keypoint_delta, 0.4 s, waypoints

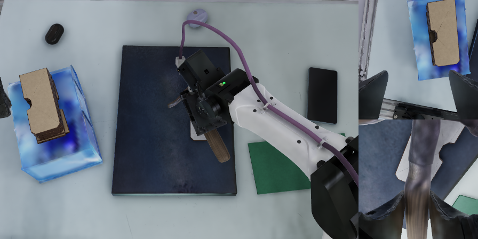R 63 798 325, -13 94 30, 91 0 41, 31. L -352 587 277, -13 76 64, 98 0 20, 84. Camera 880, 0 92 39, 100 0 0

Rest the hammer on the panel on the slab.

R500507501513501502489501491 L500500500496500500504500501
